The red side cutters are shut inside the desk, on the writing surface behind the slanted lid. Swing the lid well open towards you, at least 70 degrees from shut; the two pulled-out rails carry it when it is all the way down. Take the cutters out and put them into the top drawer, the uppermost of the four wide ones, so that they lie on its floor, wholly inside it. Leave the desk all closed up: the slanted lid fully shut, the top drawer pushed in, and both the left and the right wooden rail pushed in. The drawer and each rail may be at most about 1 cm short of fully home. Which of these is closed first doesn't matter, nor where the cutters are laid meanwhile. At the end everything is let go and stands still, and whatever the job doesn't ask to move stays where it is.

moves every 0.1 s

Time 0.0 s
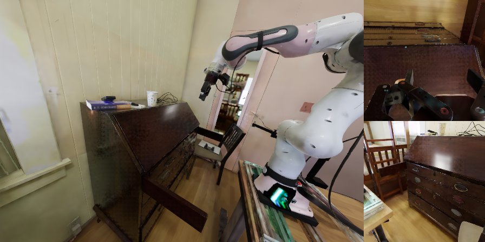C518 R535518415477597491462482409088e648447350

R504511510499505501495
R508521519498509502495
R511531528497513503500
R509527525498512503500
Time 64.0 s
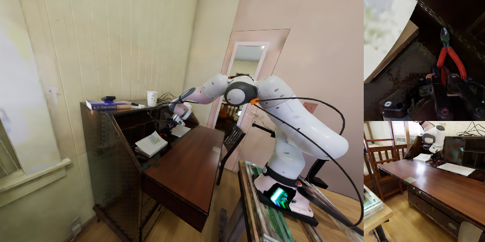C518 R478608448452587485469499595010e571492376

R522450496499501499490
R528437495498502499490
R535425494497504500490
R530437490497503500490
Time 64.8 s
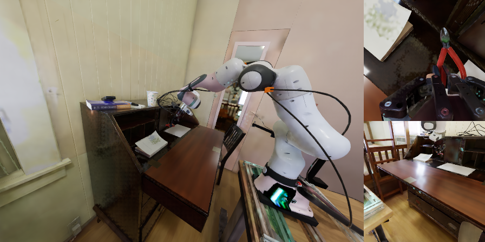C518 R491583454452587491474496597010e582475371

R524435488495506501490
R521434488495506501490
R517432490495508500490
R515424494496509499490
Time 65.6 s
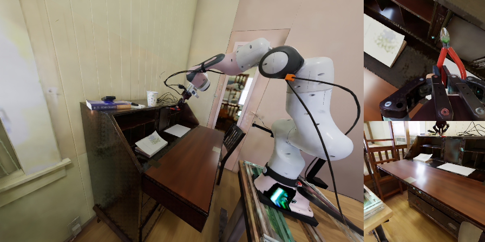C518 R494545459450586498490497599010e596461367

R480447507496509500490
R471460510497509499490
R473473511498508498490
R469483516498507497490
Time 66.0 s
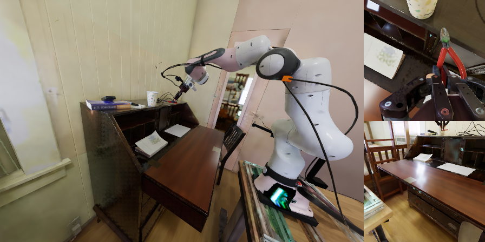C518 R486534460449586499496498600010e593463368

R466488518498507497490
R464488519498507498490
R470488515498506500490
R473486513498505500490
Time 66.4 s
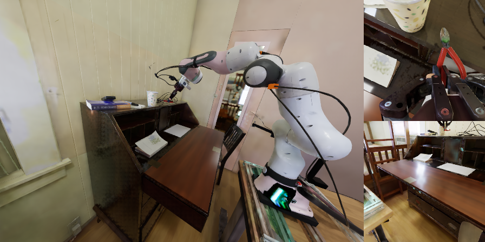C518 R477535465451587502500497600010e585471371

R476484510497505501490
R478481509497504501490
R481481508497504502490
R484481507497504502490
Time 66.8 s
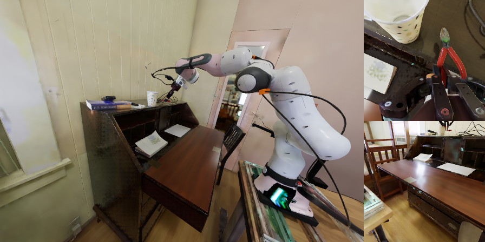C518 R471535467451587503502498600010e581476374

R487482506497504502490
R488481504497504502490
R489481504498503502490
R489481503498503502490
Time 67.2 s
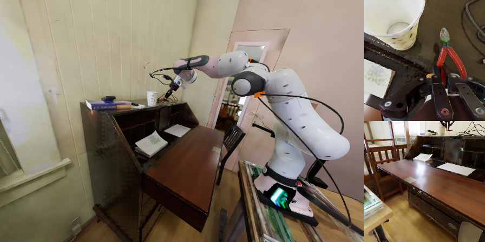C518 R467535469451587504503497600010e579480376

R491481502497503501490
R494481501497503501490
R496481501497503502490
R498481501497503502490
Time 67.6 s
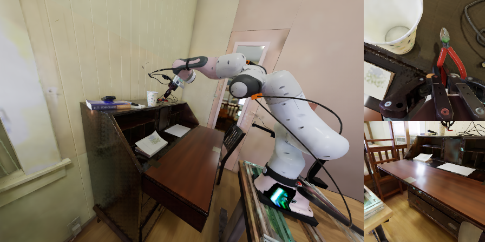C518 R466535469452588504504497600010e578482378

R499481500497503502490
R500481499497503502490
R500481499497502502490
R501483498498502502490
